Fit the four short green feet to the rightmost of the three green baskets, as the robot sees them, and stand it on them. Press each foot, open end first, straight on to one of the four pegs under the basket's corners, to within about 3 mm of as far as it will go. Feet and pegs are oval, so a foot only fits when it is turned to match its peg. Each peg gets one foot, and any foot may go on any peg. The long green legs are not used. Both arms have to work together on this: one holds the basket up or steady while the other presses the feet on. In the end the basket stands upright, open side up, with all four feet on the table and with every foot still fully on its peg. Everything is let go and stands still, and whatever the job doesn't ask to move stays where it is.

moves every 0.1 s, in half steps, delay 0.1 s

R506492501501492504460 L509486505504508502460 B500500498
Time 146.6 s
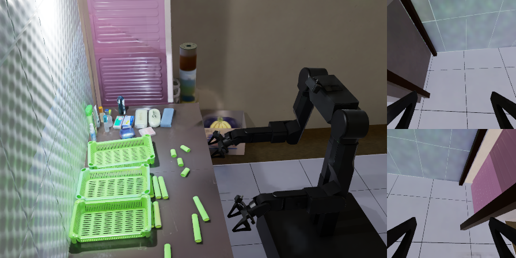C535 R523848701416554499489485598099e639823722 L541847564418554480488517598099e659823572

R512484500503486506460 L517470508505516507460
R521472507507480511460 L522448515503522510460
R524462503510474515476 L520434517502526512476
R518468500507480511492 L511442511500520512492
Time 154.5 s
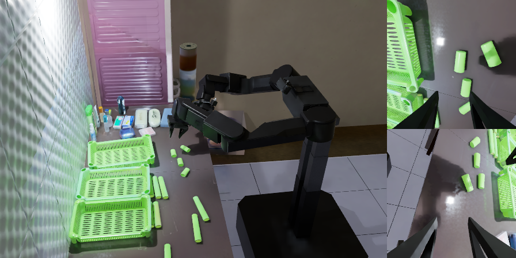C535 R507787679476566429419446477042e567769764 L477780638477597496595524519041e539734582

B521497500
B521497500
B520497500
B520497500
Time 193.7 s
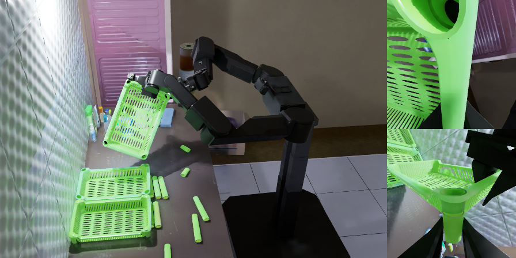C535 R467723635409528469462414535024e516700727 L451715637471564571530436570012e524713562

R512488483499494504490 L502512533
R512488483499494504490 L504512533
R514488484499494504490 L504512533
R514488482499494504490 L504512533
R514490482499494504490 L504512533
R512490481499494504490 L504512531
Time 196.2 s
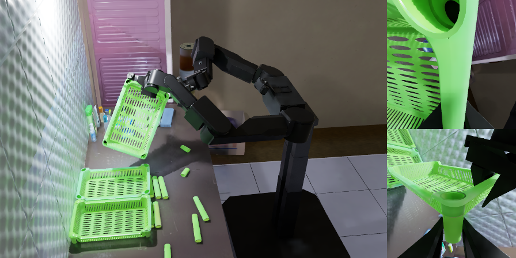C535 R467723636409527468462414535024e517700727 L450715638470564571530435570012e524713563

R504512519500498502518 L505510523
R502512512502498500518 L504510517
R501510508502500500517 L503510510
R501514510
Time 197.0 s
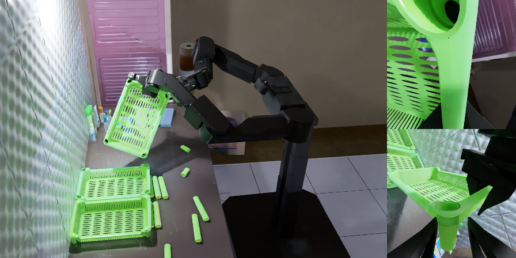C535 R468722637409525466463414535040e517700730 L451718642473565571531436570012e523714565

R522504521 L497496490
R532498530 L497496494
R538494533 L497498494
R532486530498498498500 L497506490495500505490
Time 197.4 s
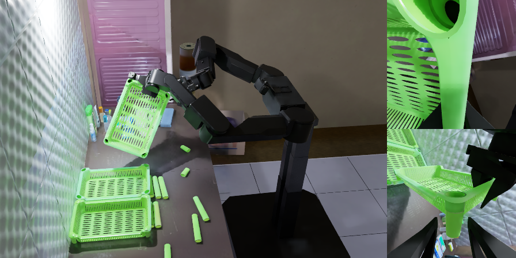C535 R474724641410527467462414534040e519701733 L451718642473565571531436570012e523714565

R523482527497496494500 L496514485491502509490
R492472533494498487500 L495532473480504518490e511492477
R469460536492500485500 L490546465473506523490e514494472
R445452539490506485500 L493550461469506524490
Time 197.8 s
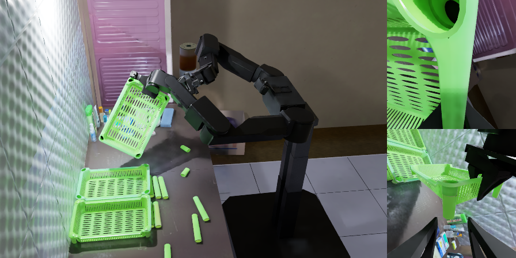C535 R477722644415534461452418532040e523700739 L451723640469569565542449575012e524714563

R427448537490508485500 L494540467472506527490
R423454533490510483500 L497548475471506524490
R419454532490514483500e500502500 L497554475471504523490
R420458526490514483500e493502491 L495558477471504523490
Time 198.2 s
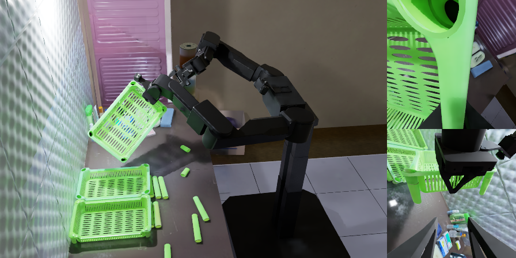C535 R466715648418542461444425536040e525699742 L449729635456573553553473580012e526714558

R421462518488512480500 L495558477471504524490
R425478507491512479500 L494558481471504524490
R425474505490514481500 L498558486469504522490
R427478503491516479500 L497556492469502520490
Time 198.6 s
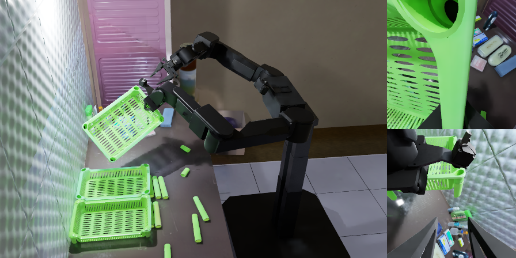C535 R453711650422551463437435543040e523697738 L447739632444573539558501582012e526715557

R429480503491518479500 L496554498469500520490
R436480498491520479500 L494550503467500522490
R442480497491522479500 L496548514467502520490
R448482493490522481500e477496445 L497538524467502520490e484504534
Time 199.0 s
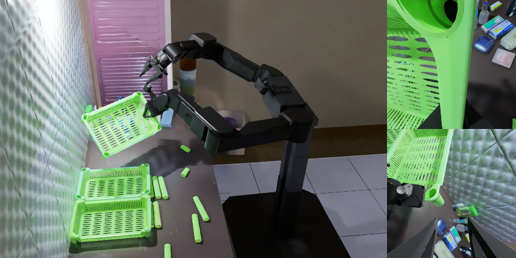C535 R442710649427561470434446553040e519696729 L445748630432570522554527580012e525715559

R455484492488522480500e479498445 L501530538467502520490e480502546
R459492489486524480500 L504526545470502516490
R461508493489526478500 L503528537468502516490
R474508495492516485500 L501514524478502511490
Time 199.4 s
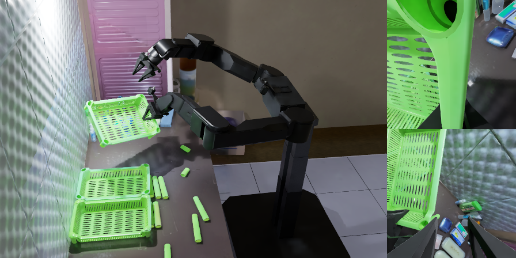C535 R436707647430567477437457565040e517694719 L444753635423563507548551571012e523714566

R478506495492516487500 L497500520481500510490
R480508497490520483500 L494492515478498513490
R481508490492520485500 L495494524478498515490
R487506490495512489500e500486470 L496498518487500508490
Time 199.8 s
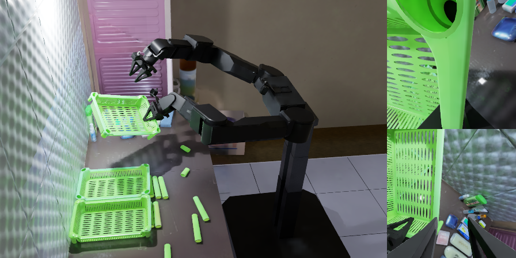C535 R433707646433572482443465574040e515693713 L444755638419558499544563564012e521713571

R489508493493512489500e504484472 L494496513487500508490
R481506504495520489500 L489492505482496512490
R484496496493520489500 L490494515476496513490
R489498491493514491500 L493494519483498510490
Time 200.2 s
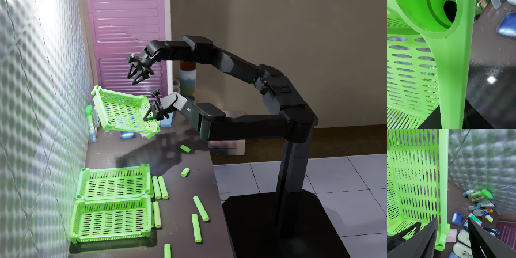C535 R431709644437576485447472580040e515692708 L444756639416554492541571557012e520712576

R492498497497508496500 L493490511491498505490
R495498505499504496500e505488493 L490484497498496504490
R495500505 L487482492499496506490
R495494507 L491486495
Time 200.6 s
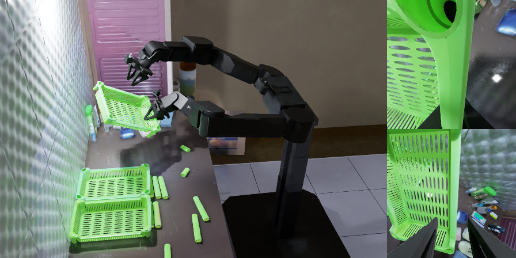C535 R431710644438577486449474582040e515691705 L445756641416553491540573555012e520711580

R498494504 L491488495
R498496500 L492490497
R500496498 L496492499
L500496502
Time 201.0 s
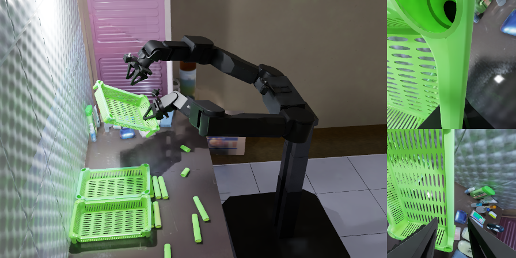C535 R430709644438577486450474582040e515691704 L443755640415552490538574555012e520710580

L501498504
L501498504
hold
hold
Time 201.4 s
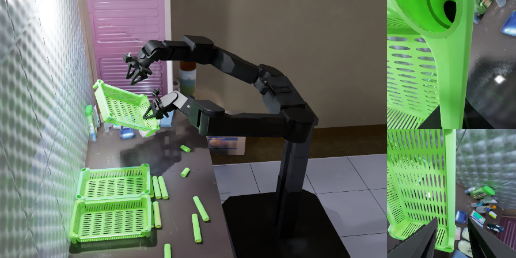C535 R430709644438577486449474582040e515690704 L443755641415551490538574555012e520710580

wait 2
R484514496
R471528492
R463540491500500500500
R460554495
